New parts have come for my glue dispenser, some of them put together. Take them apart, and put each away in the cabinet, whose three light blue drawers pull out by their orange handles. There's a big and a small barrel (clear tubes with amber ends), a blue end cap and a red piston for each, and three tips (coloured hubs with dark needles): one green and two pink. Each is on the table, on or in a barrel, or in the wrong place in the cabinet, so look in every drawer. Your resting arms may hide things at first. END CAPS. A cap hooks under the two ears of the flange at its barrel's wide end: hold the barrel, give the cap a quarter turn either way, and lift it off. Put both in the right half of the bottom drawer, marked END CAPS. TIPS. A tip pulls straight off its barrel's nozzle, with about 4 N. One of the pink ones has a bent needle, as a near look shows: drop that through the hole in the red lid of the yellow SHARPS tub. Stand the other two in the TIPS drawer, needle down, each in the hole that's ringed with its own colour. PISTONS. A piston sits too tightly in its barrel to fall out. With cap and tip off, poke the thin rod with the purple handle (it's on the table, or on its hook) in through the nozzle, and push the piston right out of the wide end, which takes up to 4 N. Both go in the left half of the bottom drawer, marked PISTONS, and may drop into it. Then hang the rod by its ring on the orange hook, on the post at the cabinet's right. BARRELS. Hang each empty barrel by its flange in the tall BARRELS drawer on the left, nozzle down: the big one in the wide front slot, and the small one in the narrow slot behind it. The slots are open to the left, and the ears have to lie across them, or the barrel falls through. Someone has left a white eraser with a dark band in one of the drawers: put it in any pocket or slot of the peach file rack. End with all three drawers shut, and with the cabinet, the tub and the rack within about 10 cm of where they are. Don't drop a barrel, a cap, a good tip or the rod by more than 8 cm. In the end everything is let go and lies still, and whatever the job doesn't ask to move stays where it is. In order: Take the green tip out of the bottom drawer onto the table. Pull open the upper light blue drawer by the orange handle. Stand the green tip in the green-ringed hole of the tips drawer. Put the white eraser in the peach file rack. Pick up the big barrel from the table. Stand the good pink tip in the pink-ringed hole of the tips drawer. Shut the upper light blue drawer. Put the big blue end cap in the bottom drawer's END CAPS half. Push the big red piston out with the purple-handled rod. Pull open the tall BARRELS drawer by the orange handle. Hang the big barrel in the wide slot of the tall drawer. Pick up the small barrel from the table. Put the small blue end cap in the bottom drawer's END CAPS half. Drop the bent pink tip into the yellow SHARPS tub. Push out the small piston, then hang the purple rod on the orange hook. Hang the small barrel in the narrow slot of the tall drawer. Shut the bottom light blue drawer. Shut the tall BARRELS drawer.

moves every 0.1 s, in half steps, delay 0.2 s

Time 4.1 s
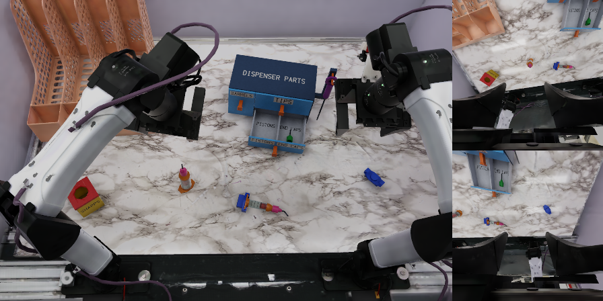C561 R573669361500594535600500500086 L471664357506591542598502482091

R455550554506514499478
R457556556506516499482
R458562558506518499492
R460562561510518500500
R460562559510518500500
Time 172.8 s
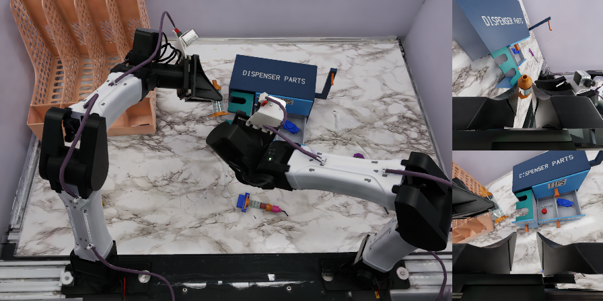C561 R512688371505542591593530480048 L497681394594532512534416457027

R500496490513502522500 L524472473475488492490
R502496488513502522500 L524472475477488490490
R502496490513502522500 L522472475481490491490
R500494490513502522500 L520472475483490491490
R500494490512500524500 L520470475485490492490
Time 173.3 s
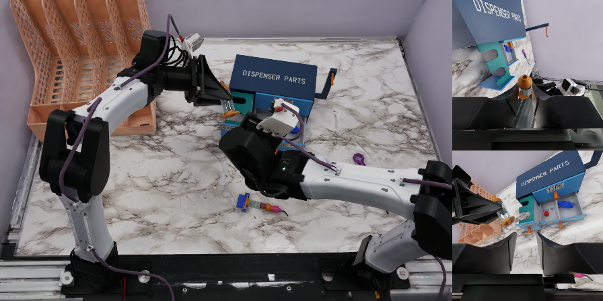C561 R514684370503534594589543482048 L502679391594531513533408478028

R500496490512500524500 L518470475485490492490
R500496490512500524500 L518472475485490492490
R498496490512500524500 L518474476485492492490
R498498490513500522500 L518478476487492492490
R498500490513500522500 L518480476487492492490
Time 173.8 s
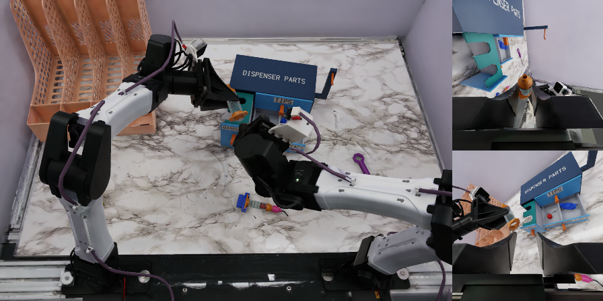C561 R517680369501525597581556484048 L506678389594530514531405493028

R498500490515500523500 L518482476487490492490
R498500490514498525500 L518480476485490492490
R498500488515498523500 L518478476487490492490
R498498490515496523500 L518478476487490490490
R498498488515496523500 L518480476487492490490
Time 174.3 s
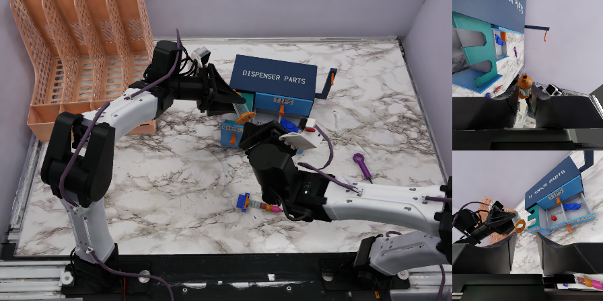C561 R519678367501516599572568488048 L509679387595529514528404507028

R498500488515496523500 L518482476487492490490
R496502487515496523500 L518482478487492490490
R494502489515496521500 L515484480489492490490
R491504491512494516500 L511484481493492493490
R491508491512494514500 L511486483493492493490
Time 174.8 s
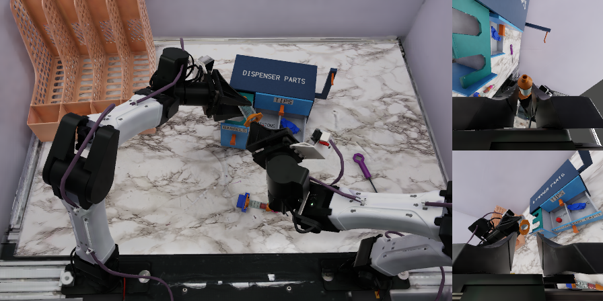C561 R522676365502506600561579494048 L513680385595527515524405520028

R491512491512492514500 L511486483493492493490
R489520490509492509500 L511486481495494493490
R487520492507492507500 L509488481497494493490
R483518491507490505500 L507486483499496494490
R481520491504490501500 L504486486501496494490
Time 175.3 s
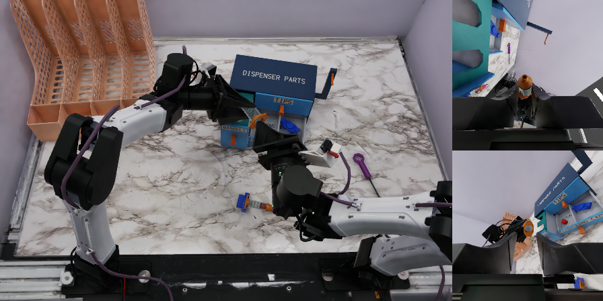C561 R525675365505498600551586499048 L516681384595527516521407529028

R479526493503488496500 L502484488503496494490
R477524494501488494500 L500486488505498497490
R477528494500488490500 L498488488505498497490
R477530494498488488500 L498488486506500499490
R479528495498488488500 L498488486506500499490
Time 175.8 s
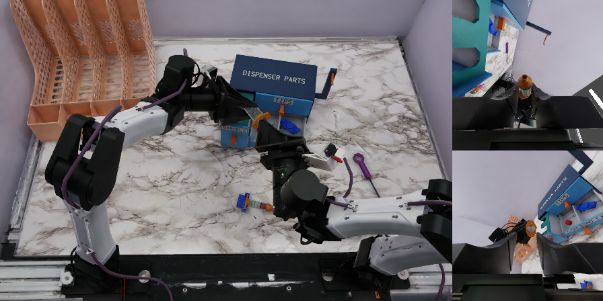C561 R525673364506494600545589502048 L516680384595525516519407532028

R482516497499490494500 L498488488506500499490
R486506498498492498500 L499484492507500497490
R492502499 L499486496507500497490
R496500499 L500492500
hold
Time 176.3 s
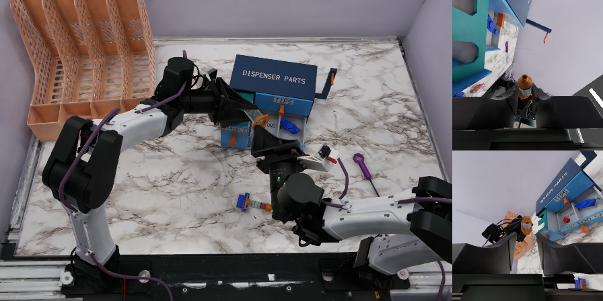C561 R523677364502495600549587503048 L516679382595525517518407531028

L500504500
R502494500 L500506500
R502494500 L500506500
R502492500 L500504500
R502494500 L500504500
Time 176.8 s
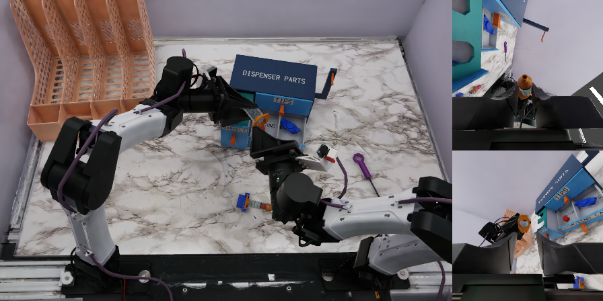C561 R523678363500496600550586503048 L516678382596524517518406530028

R502496502 L500504500
R502496502
R500496502
R500496502
R500494510
R501492518
R502492527
R499492530
R499496530
